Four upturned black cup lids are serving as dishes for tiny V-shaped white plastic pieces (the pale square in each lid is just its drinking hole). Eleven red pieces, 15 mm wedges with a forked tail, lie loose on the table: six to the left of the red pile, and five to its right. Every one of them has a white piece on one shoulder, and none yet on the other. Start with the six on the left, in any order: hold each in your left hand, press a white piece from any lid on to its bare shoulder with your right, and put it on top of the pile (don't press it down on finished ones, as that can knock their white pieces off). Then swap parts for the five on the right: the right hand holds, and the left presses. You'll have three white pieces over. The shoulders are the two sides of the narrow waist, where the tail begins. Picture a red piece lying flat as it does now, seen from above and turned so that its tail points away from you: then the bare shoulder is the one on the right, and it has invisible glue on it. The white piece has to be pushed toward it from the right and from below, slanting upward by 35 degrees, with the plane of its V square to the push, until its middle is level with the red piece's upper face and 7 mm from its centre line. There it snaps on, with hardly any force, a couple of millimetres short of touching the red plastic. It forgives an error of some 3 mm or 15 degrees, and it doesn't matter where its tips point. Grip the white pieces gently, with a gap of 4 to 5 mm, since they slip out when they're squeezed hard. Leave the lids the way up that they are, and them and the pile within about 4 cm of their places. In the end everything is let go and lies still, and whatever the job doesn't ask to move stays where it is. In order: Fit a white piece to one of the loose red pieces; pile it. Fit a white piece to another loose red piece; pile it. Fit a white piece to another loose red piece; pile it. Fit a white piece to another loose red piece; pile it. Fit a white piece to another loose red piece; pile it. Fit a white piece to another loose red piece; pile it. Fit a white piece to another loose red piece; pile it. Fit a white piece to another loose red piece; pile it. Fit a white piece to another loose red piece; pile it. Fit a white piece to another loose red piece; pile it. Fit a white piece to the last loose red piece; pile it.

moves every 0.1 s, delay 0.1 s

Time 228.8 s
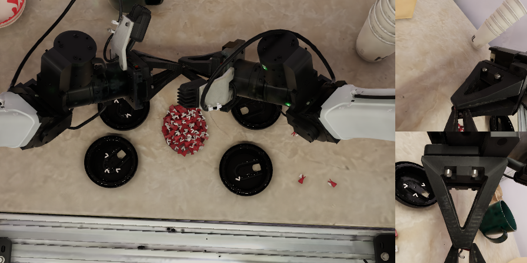C576 R498694327411534530497430571013 L498693326588532535548439437018

hold
L499502499
L498502499
L496501498
L494500497
L486499492501501503500
L479498487501501505500
L473499478504504513500
L472498473507506519500
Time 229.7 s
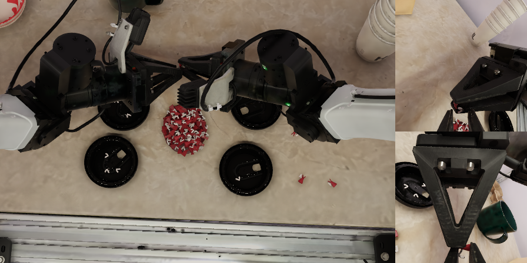C576 R498694327411534529497430571013 L495693323587535534549439437018

L472504470510510527500
L471515465511513534500
L469527462510516540500
L470529458510520543500
R500501499495502500500 L470524460511523543500
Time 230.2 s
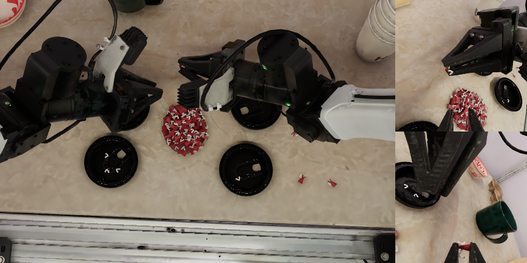C576 R498694327411534529497430571013 L488694313576558528554466423018

R501501497491503499500 L468520461512526542500
R501502494478508497500 L466520461511529542500
R502504490466512495500 L464520460510532543500
R502505486453520493500 L463519460509534543500
R501506486445525491500 L462518459508537543500
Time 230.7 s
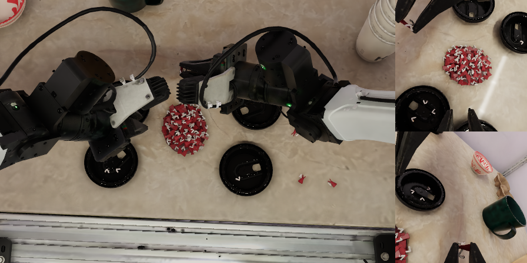C576 R499694324413541527501447585013 L482698300552584518533499406018

R504510485442532488500 L462522462505536541500
R507515484440535485500 L461526464502535540500
R512520481441539481500 L463527472499527535500
R514521480443542479500 L466524478497521529500
R517521479447545477500 L472517485496514520500
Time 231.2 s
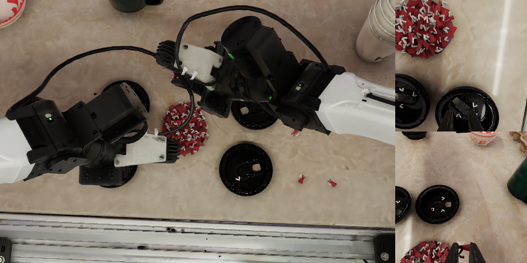C576 R496691320427564521532505595013 L475705289521597509494510401018

R518524478450547476500 L478513490496509515500
R520531478453549473500 L483509492497505510500
R523537477456551470500 L486507494497504508500
R525535476461552468500 L488504494497503507500
R526530476466553466500 L488503494497503506500
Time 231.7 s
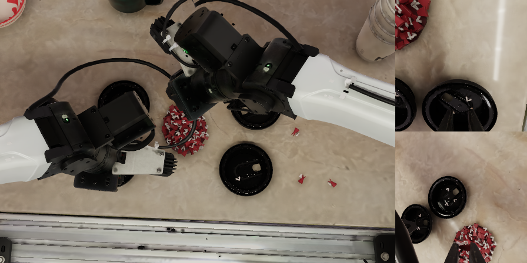C576 R495692314450585514576536555013 L472708288514599506488508401018

R527527477473551467500 L488503494498503506500
R528525479478548467500 L489502494498503505500
R531530482483538469500 L489502494498502505500
R530533486487530472500 L490502494498502505500
R529537490491519476500 L492501496498501504500
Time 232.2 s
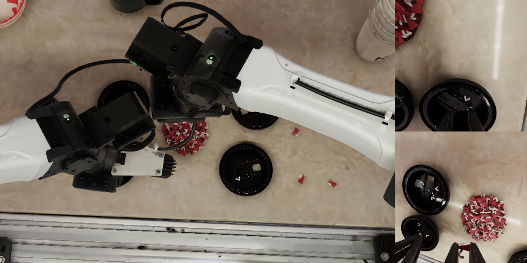C576 R496696308477597507597522504013 L471709287511599505487507401018

R527538492494512479500 L495501497
R522534494496507483500 L498500499
R518529495497504485500
R516524496498502487500
R515522496498502488500
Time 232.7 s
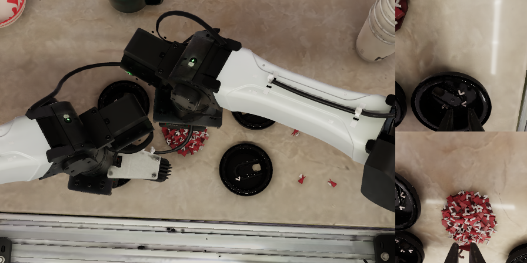C576 R500703306488599503599512495013 L469709286509600504486505401018

R514519497499501489500
R514517497499501489500
R514517497499501489500
R514517497499501489500
R513515497499501490500
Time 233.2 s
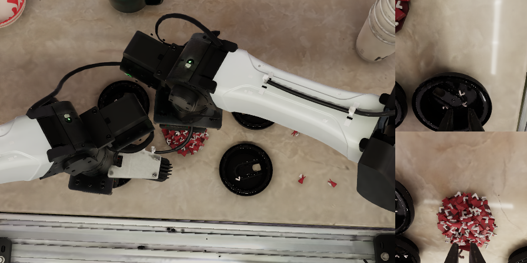C576 R500705306489599502599511494013 L470709287509600504486505401018

R513514497499501490500
R513513497499501490500
R512512497499501491500
R510508498499501494500
R506502499500501497500
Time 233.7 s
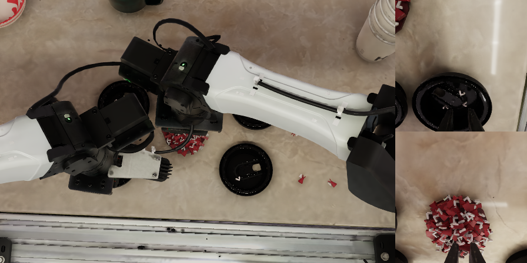C576 R503708305497600501600503494013 L470709287509600504486505401018

R502498500
hold
hold
R499498500
R499498500
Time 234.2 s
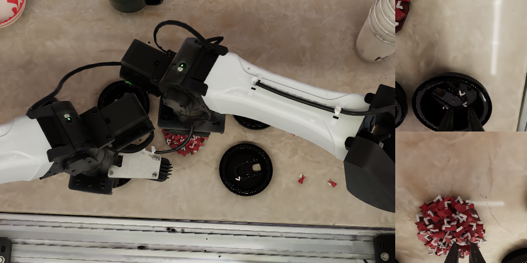C576 R504708305499600501600501493013 L470709287509600504486505401018

R499498500
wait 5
R499499500500499501509
R499499500500499501509
R499499500500500500506
hold
hold
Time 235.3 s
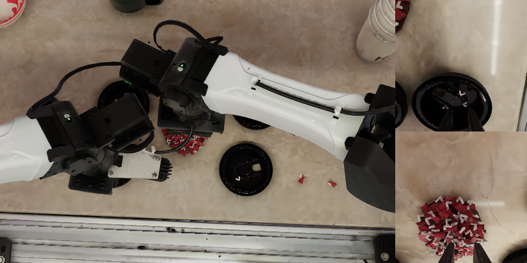C576 R503708305498600501600502493022 L470709287509600504486505401018

hold
R500495500 L499501500
R500492500 L499502500
R500483500 L498502499499500501500
R500475500 L498503499
R504474500500497501500 L498504499
R510478499500494500500 L498503499499500502500
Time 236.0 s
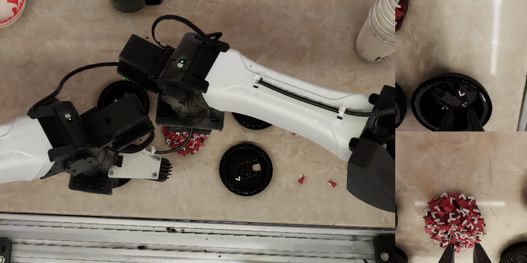C576 R502704306497600502600503493022 L469709286508600503486505401018

R523486499501487501511 L498503499
R533490500502480502511 L498503499
R542494503504474503507 L499502500
R539494510506470506500 L499502500499500501500
R538495515507468508500 L499503500
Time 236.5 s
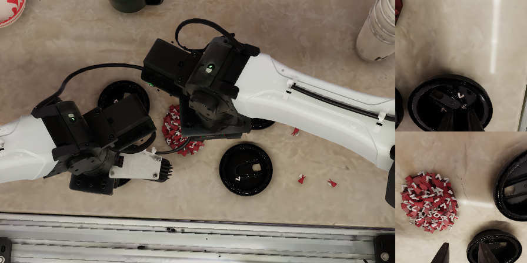C576 R515700302498600501599502514032 L469710286507600503486504401018

R537497516509466508500 L498503500
R536498515510465507500 L498502499499501501500
R536499514510464506500 L498502500
R536500514511464505500 L498502500
R537502514511464504500 L498503500
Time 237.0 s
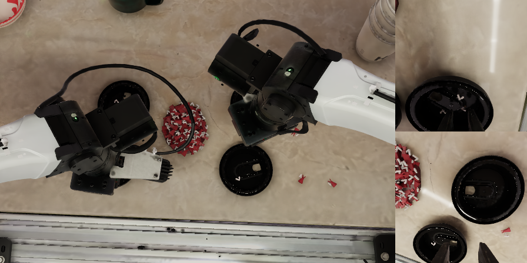C576 R532699304489599506586506550032 L469711286506600502485503401018

R536510512509466501500 L498503500499501501500
R534518511506468498500 L498503500
R526528507502474495500 L498503500
R522536504497479493500 L498502500
R513533502496486493500 L498502500
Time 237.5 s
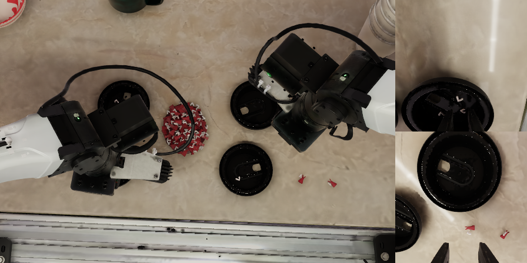C576 R546704304490599507566502575032 L469712286505600502485502401018

R509531502495492493500 L498503500500501501500
R506525500496496495500 L498504500
R506519500497498496500 L498504500
R505515501497499497500 L498504500
R505514501497499497500 L498504500
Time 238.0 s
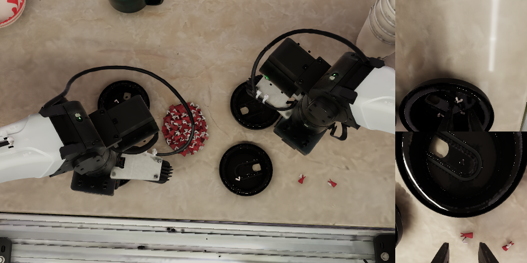C576 R547709304494600503561502580032 L469713286504600501485502401018

R505514501497499497500 L498503500
R505512501498499498500 L498503500
R504511502 L498503500
R504511502 L498503500
R505511501 L498503500
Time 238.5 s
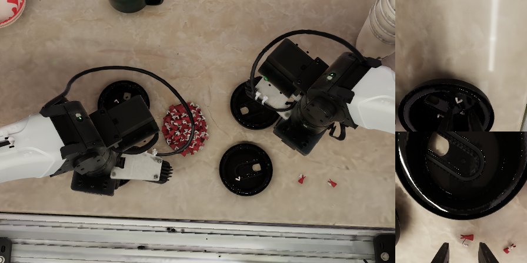C576 R547710304494600502560502580032 L469713286504600501485502401018

R505510501 L498503500
R504507500 L498502499
R501502500 L497502499
L497502498
L498501499
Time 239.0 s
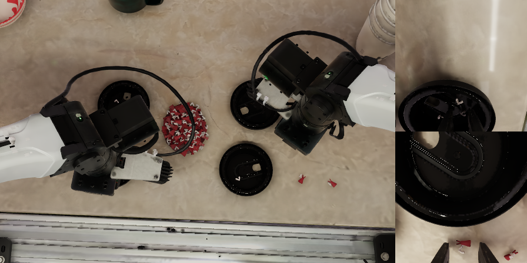C576 R548713304496600501560502580032 L469713286504600501484502401018

hold
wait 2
R501503499499501499500 L499502499499500501500
R502506498498501498500 L498505499498500502500
R503508498498501497500 L498507498498500503500
R503509497497501497500 L498508498498500503500
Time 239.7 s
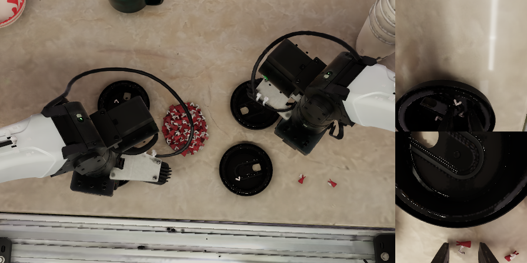C576 R549714304497600500560502580032 L468714286503600500484501401018

R502506498 L498506499
R502505498 L498505499
R502505499 L498505499
R502505499 L498506499
R502505499499500498496 L498506499
R502505499 L498506498
R502505498499500498493 L498506498
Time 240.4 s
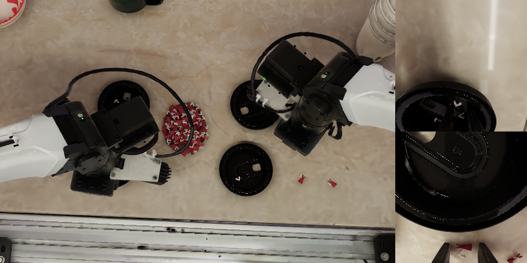C576 R549714304497600499560502580029 L468714286503600500484501401018

R502505498498501498495 L498506498
R502505498498500498484 L498506498499500502489
R502505498498500498487 L498506498499500502489
R502505498499501498492 L498506498498500503493
R502503498 L497506498498500503500
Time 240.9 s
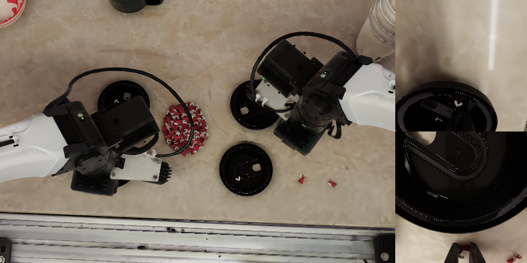C576 R548714304497600499560502580014 L468714286503600501484501401005

R501503499 L498506498498500502500
R502503498 L497506498
R501493499499500500500 L498496498499500501500
R500482500500500500500 L499486499500500500500
R500464500 L500468499
R499446501 L500451500
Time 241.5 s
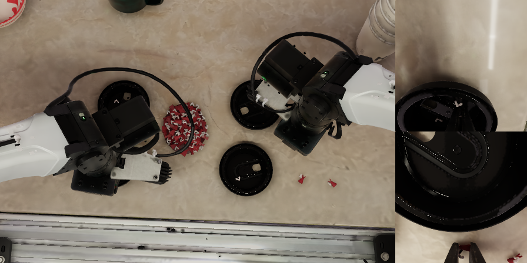C576 R549713303499600497560502580014 L467714286501600500484500401005

R494441504503499504500 L503445503501497496500
R493445504504497507500 L504447505502495493500
R487461504506492512500 L504461508501486488500
R479474507509487516500 L507473513500478482500
R466480514514481523500 L514478521500469473500
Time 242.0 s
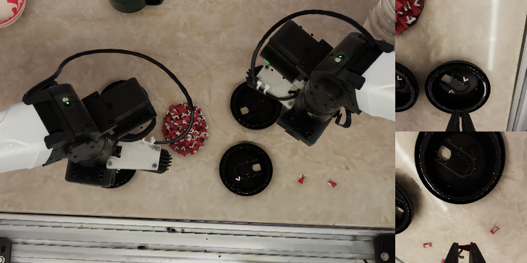C576 R546700305494600501556503583014 L468701289507600501492502400005

R455482519519476529500 L520479526500464466500
R448482522523472533500 L527479530499462460500
R441479526527470535500 L534476534499462456500
R437475529531469536500 L538474536498464454500
R435471531534469536500 L539471538497466452500
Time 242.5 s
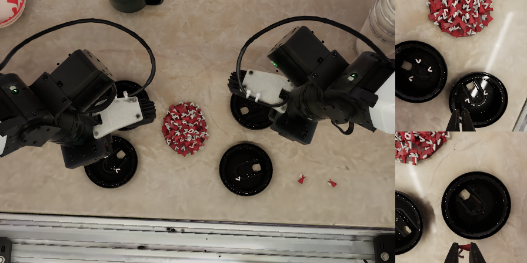C576 R534702310464593513529498596014 L471701299538592510537494407005

R434467532538470536500 L540467539497470451500
R433464532541470536500 L540463541497472450500
R433465532543470535500 L541459541497476449500
R434466530544471534500 L541456542498479448500
R437465528544474531500 L542460541497484452500
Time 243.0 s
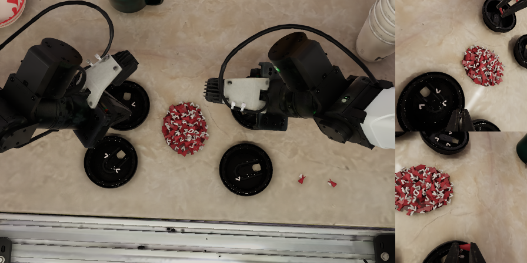C576 R516703318432569525502467594014 L479699311570568524560465428005

R440460526543476530500 L541463539498487456500
R449457522537482526500 L540464533500492463500
R457457517531486523500 L537464527502495470500
R466455513523490519500 L529465518504498478500
R472454510518493516500 L524466513505500483500
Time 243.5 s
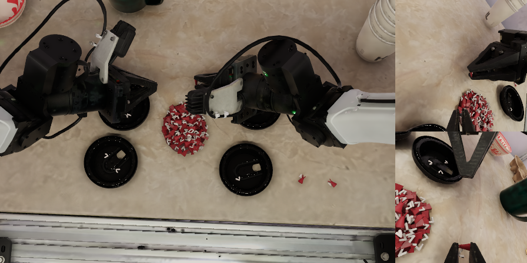C576 R504704325416546528493439579014 L488700321583546531555441441005

R479458507513495513500 L519464510507501487500
R483464505510496510500 L517466508507502489500
R486469503507497509500 L514469506506502490500
R487471503506497508500 L514472505505502491500
R487472503506497508500 L513473504505502492500
